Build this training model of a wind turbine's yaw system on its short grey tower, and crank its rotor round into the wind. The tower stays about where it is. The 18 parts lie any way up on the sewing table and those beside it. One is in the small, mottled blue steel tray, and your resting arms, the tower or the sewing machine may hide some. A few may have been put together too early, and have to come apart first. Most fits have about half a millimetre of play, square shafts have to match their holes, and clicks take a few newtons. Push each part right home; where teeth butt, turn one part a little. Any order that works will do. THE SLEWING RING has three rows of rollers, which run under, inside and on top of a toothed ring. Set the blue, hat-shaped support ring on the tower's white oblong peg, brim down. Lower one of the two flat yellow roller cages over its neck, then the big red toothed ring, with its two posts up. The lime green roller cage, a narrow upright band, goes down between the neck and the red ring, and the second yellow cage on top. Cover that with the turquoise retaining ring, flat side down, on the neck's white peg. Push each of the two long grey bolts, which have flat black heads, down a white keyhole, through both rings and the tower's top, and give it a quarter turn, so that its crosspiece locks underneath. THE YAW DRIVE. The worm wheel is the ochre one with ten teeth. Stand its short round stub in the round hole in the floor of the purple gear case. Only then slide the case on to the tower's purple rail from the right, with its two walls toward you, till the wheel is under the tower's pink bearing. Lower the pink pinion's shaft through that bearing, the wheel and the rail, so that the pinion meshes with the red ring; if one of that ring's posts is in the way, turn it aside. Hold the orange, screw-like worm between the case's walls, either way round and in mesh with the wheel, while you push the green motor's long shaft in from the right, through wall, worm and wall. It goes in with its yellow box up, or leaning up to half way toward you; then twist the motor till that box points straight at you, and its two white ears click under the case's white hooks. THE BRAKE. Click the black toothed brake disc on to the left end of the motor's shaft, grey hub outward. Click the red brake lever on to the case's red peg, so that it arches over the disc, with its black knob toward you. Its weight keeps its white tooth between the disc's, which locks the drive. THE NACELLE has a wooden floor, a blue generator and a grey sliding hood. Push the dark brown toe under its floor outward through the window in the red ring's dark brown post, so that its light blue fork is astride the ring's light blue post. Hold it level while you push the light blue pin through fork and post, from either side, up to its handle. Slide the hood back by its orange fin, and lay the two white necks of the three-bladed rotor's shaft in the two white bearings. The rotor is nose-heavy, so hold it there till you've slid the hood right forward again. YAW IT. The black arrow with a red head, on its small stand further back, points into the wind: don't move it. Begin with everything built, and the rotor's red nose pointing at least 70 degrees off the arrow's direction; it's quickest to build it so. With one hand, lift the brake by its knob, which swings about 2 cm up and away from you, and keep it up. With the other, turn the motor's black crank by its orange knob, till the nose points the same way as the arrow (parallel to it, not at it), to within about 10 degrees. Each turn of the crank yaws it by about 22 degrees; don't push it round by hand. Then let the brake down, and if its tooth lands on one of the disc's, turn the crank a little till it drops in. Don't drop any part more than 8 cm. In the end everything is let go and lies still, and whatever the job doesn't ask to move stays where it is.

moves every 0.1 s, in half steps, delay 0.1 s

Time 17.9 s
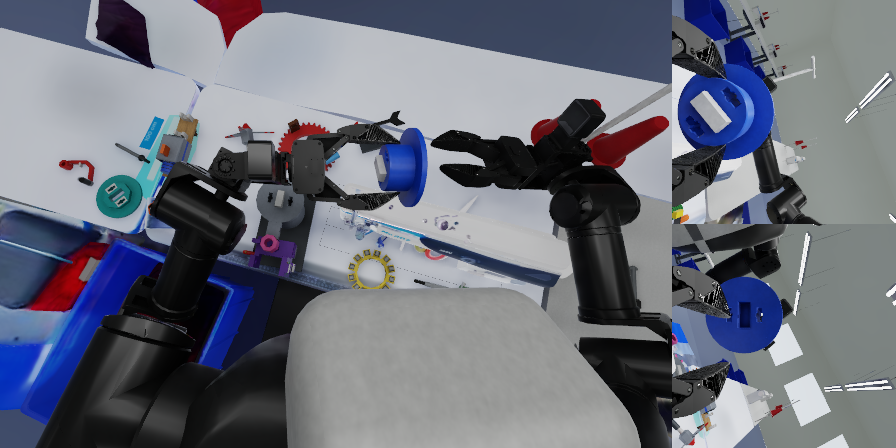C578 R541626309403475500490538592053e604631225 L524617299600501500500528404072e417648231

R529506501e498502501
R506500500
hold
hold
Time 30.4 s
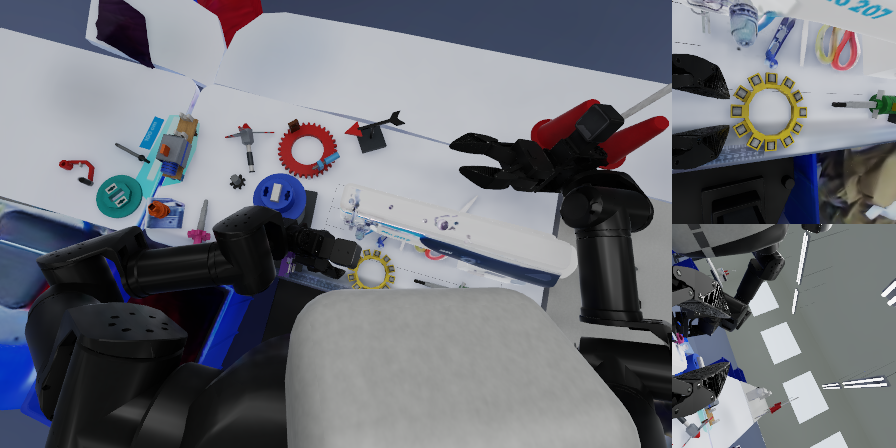C578 R547627309403475501491538592053e604631225 L504705268548586484469499405030e398631253

L510516499
L508512500
L508510500
L508508500
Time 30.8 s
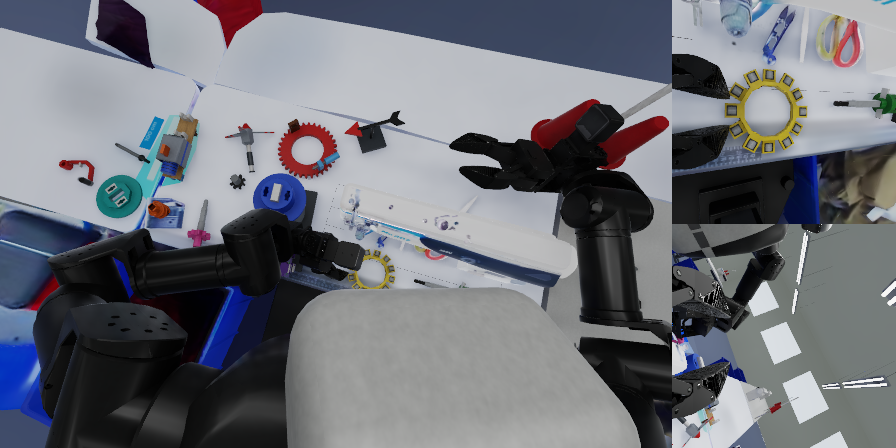C578 R547627309403475501491538592053e604631225 L506708268548586484469499405030e400632253

L506506500
L505504503
L505506503
L506506500
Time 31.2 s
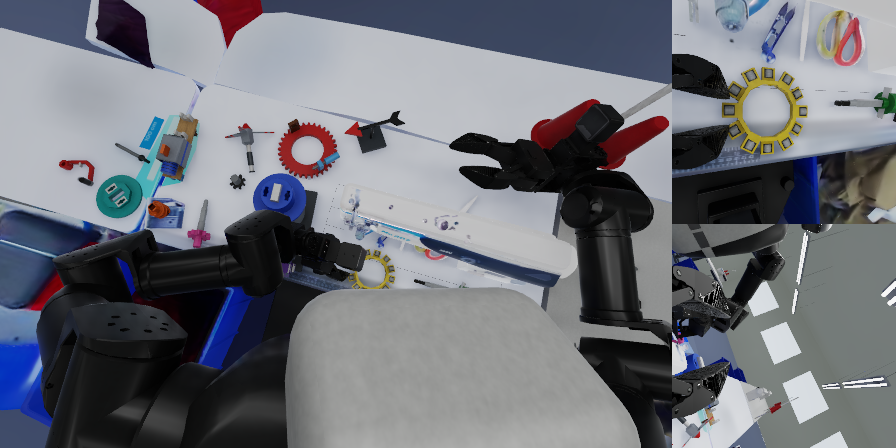C578 R547627309403475501491538592053e604631225 L507709267548586484469499405030e401633253

L506504500
L504502501502500499477
L503500503502500499477
L501498502500500500483
